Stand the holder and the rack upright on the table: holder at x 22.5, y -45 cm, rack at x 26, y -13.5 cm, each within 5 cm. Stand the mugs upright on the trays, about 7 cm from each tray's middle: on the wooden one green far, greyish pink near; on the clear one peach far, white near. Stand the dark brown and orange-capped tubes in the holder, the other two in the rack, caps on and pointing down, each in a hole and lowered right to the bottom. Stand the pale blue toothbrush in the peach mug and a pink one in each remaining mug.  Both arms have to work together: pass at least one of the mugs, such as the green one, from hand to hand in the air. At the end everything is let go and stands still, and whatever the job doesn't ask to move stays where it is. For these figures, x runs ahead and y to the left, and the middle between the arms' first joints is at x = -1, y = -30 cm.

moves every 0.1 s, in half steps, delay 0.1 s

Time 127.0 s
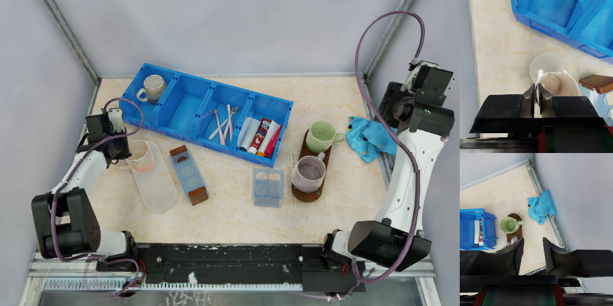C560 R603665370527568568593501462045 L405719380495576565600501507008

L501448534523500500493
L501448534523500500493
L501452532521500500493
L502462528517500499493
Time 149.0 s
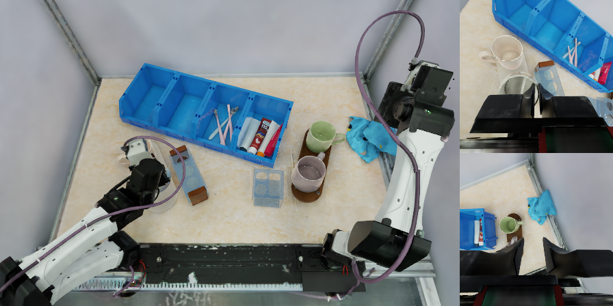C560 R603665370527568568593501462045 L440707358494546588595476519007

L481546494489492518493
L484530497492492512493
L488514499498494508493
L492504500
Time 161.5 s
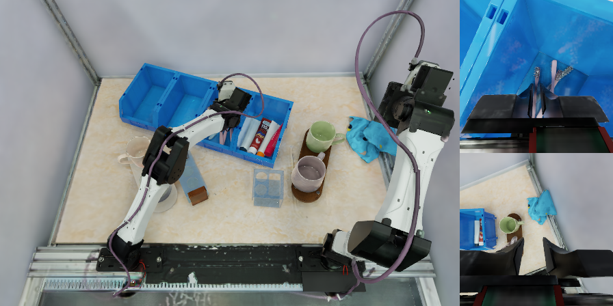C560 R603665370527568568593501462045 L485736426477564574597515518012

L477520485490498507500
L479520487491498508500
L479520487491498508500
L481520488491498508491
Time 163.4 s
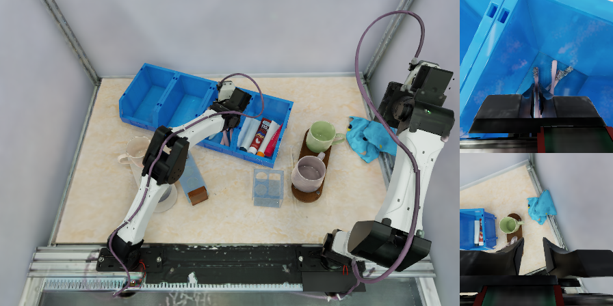C560 R603665370527568568593501462045 L485736425476564573597516518008

L510418517
L518372516507500490492
L523334513516502482492
L521360508516502480492
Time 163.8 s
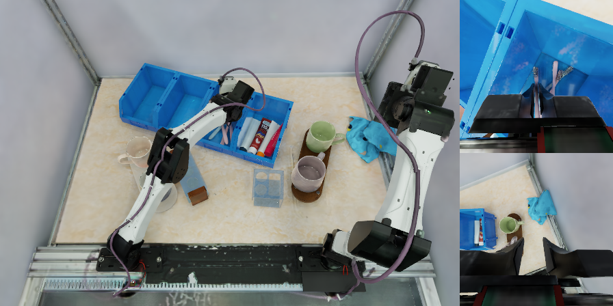C560 R603665370527568568593501462045 L485731425473568568596522517008

L540346497521510477492
L543356504525510478492
L541362508526508476492
L556344500530514475492
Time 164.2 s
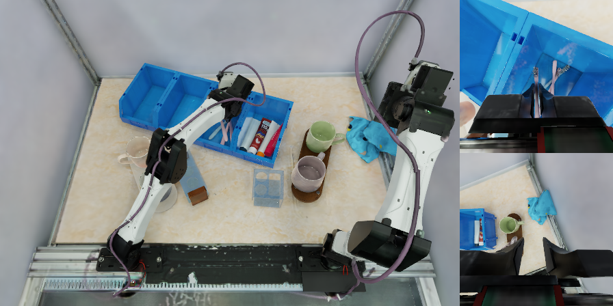C560 R603665370527568568593501462045 L485724424474569568597520516008

L554366499527514479492
L585354479533526480492
L579364486533524480492
L601352475539534480492
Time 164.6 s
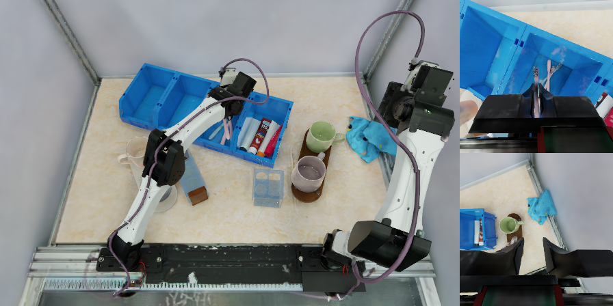C560 R603665370527568568593501462045 L489718421479567571598518512008

L586358492538526478492
L567370505534518477492
L579366500537520473492
L574376505533518472492
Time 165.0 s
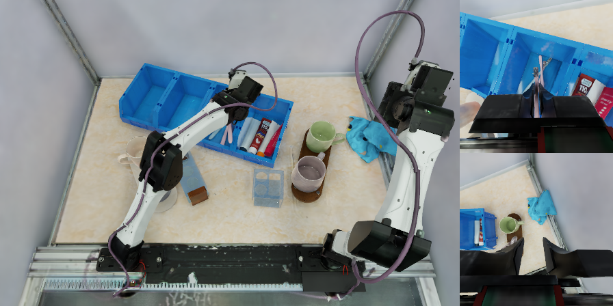C560 R603665370527568568593501462045 L494714417485564575598520503008

L595364490538526469492
L590368493536522469492
L585374496534518468492
L593368488535522466492
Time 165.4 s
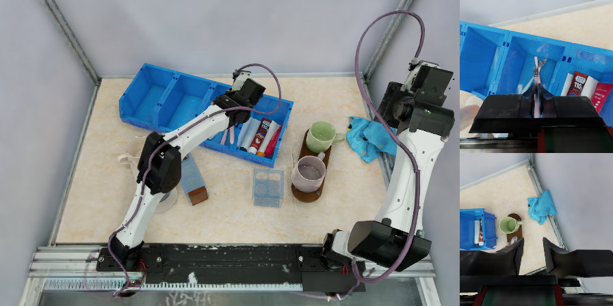C560 R603665370527568568593501462045 L499711415491561579598518497008

L592368483536528469492
L579374488532524470492
L574378490529522471492
L591374481532526470492
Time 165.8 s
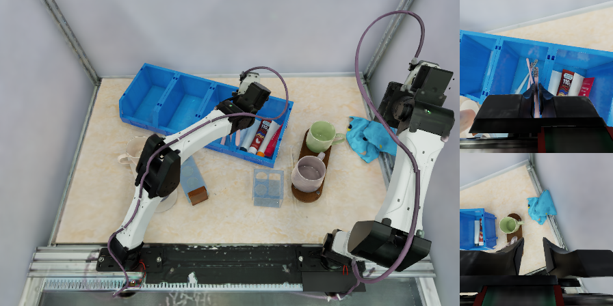C560 R603665370527568568593501462045 L505708413499558582598515491008

L590372476534528470492
L573374484531524472492
L585362479535528466492
L570362489532522468492
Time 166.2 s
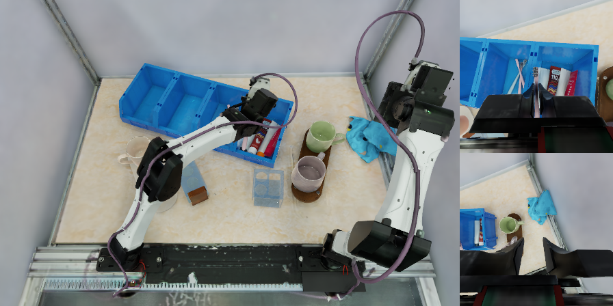C560 R603665370527568568593501462045 L514707408508555583597513482008

L580360482535526466492
L570364487532522468492
L579364479534526468492
L565368486532520470492
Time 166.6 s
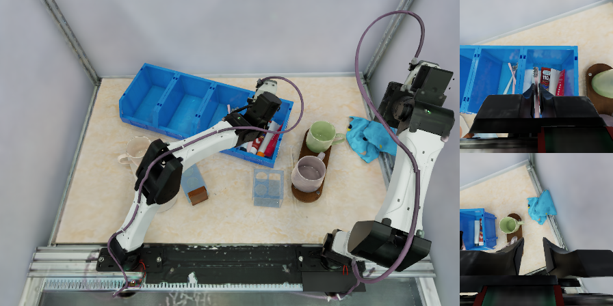C560 R603665370527568568593501462045 L520705406517551584596510474008

L576360476534524468492
L563362483530520467492
L553364489528518469492
L566358480530522467492
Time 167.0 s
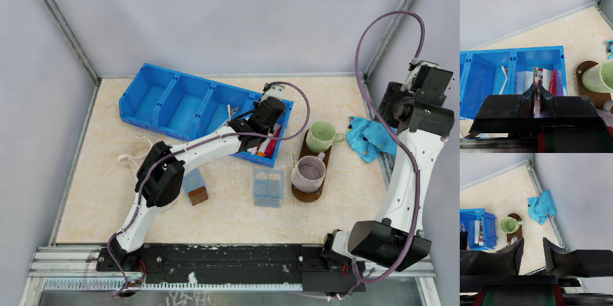C560 R603665370527568568593501462045 L526704403524547585594509468008

L556362485530518469492
L550366485527516471492
L561362476530520469492
L553364482528518469492
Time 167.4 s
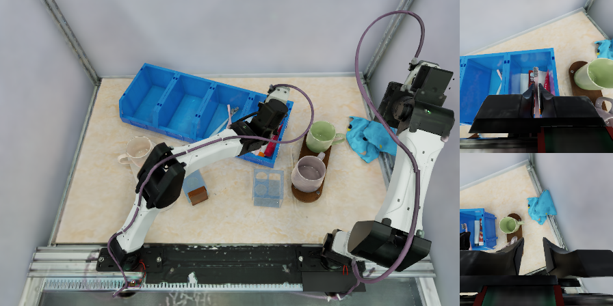C560 R603665370527568568593501462045 L530703401530544585593508463008

L571358471531526465492
L564358475529522467492
L551360482528518469492
L564354473530522467492
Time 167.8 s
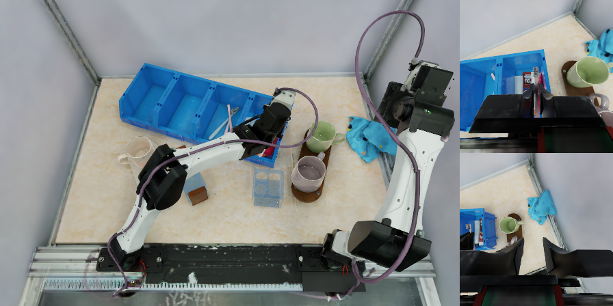C560 R603665370527568568593501462045 L535702398537541583590507457008

L554358480529520467492
L547362482526516468492
L558362473529520467492
L550364479528518469492
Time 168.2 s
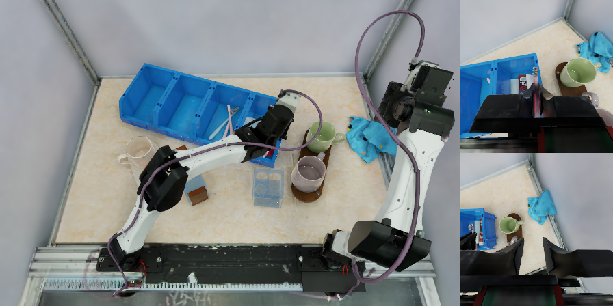C560 R603665370527568568593501462045 L539700396542538583588506453008

L570358466530526467492
L561364470528522469492
L574360459531528465492
L563366469529522467492
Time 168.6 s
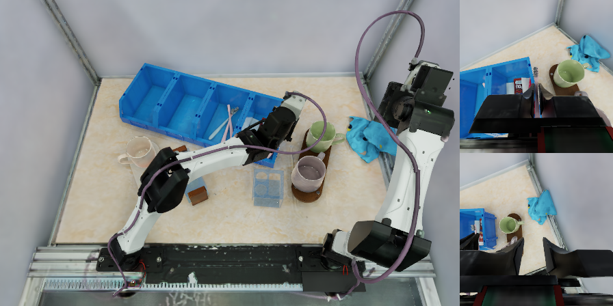C560 R603665370527568568593501462045 L544697393548534581585505447008

L571364464530526467492
L584368456531532465492
L573374463529528467492
L588376457530532463492
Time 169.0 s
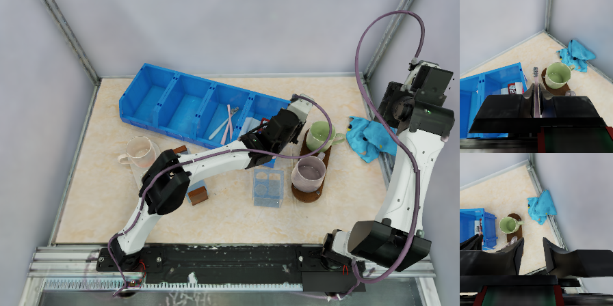C560 R603665370527568568593501462045 L550693389557528578580505440008

L590382456530532463492
L604386449530536461492
L586390456527530464492
L587384452528532462492
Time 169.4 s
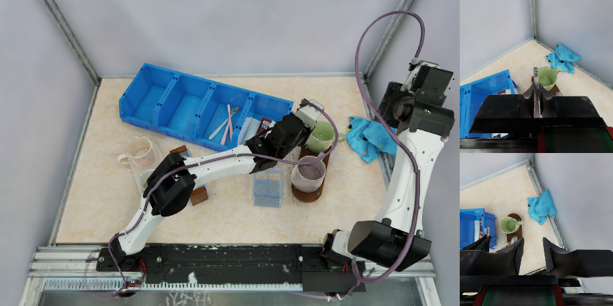C560 R603665370527568568593501462045 L560693385566522572573503431008

L582380453528532460492
L568376466526526460492
L557380469525520464492
L554384466523520465492
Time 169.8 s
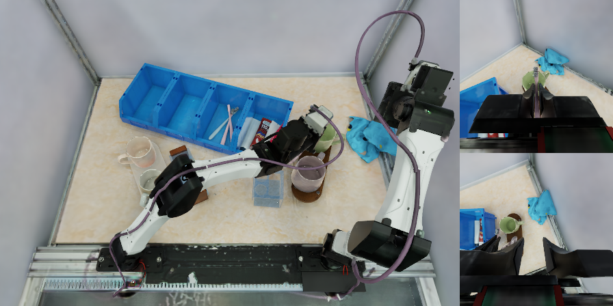C560 R603665370527568568593501462045 L567693381574517565566502425008

L558384465523522463492
L561384462523524463492
L557388461523522463492
L552390463523520465492
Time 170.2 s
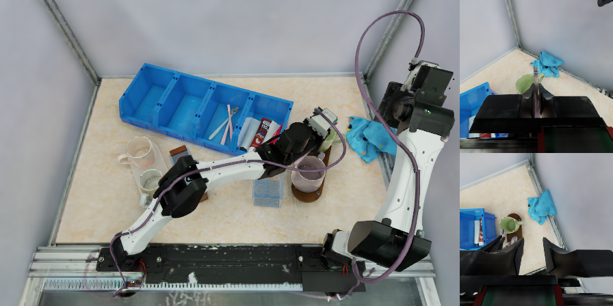C560 R603665370527568568593501462045 L572693379578513561561501421008

L547384466523518465492
L545384467523518465492
L544386465520518466492
L541390466520518466492
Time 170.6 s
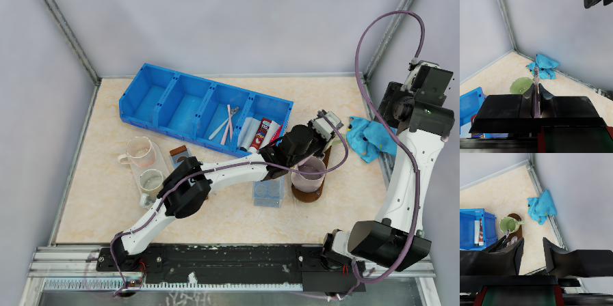C560 R603665370527568568593501462045 L576693377581509558558500419008

L538388469520516468492
L531386472520514468492
L526384474520512468492
L524384476519510470492
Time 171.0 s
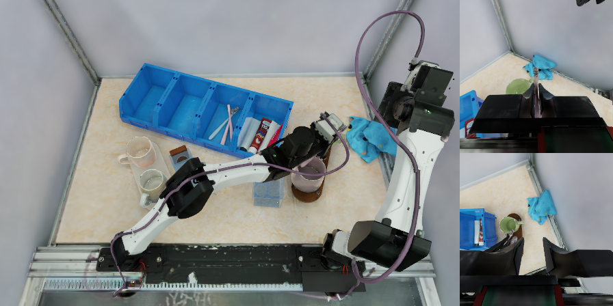C560 R603665370527568568593501462045 L578693376583508555555500417008

L521384477519510470492
L521386477519510470492
L521386477519510470492
L518394480517508472492
